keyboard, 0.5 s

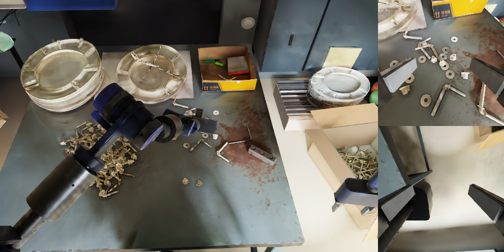R 549 968 420, -1 100 1, 99 1 -13, 90. L 49 981 830, 16 71 69, 98 0 -22, 89. Camera 1086, 0 77 63, 100 0 0

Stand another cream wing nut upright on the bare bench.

L> a2 f9
